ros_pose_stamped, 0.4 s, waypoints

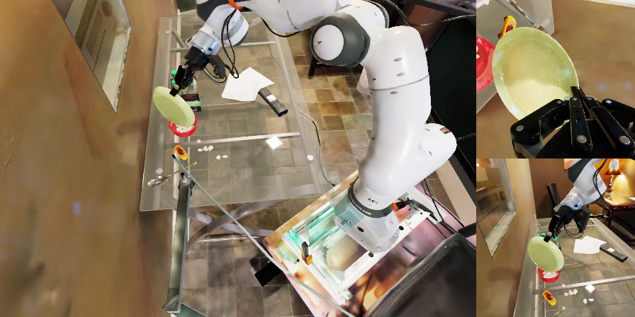R 626 333 248, -28 86 -44, -42 30 86, 3. Camera -49 527 898, 44 -29 -85, -56 -83 0
pose: {position: {x: 0.6263, y: 0.3326, z: 0.2483}, orientation: {x: 0.261, y: -0.807, z: -0.530, w: 0.000}}
gripper: {position: 0.0033}

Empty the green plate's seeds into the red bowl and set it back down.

pose: {position: {x: 0.6344, y: 0.3288, z: 0.2349}, orientation: {x: 0.249, y: -0.802, z: -0.543, w: 0.008}}
gripper: {position: 0.0000}
